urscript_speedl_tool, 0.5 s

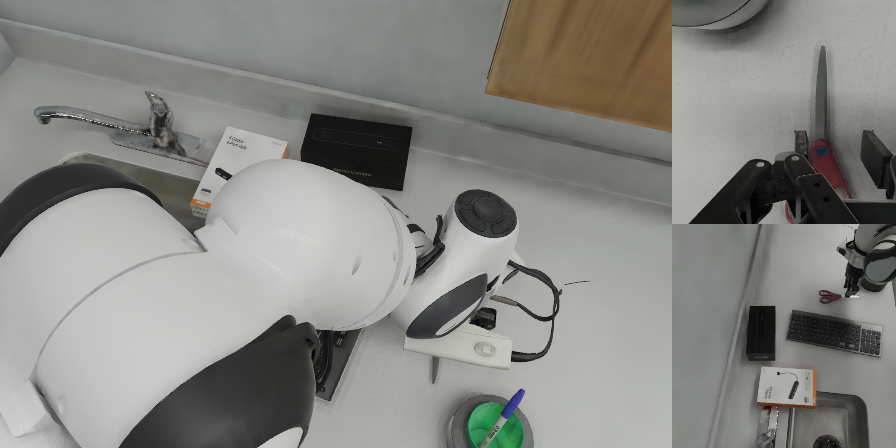R 163 859 346, 0 100 0, -98 0 21, 40. Camera 911, 0 84 54, 100 0 0

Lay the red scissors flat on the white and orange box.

speedl(in_tool([-0.001, -0.001, 0.022, 0.01, 0.01, -0.02]), a=5)
rq_move(131)
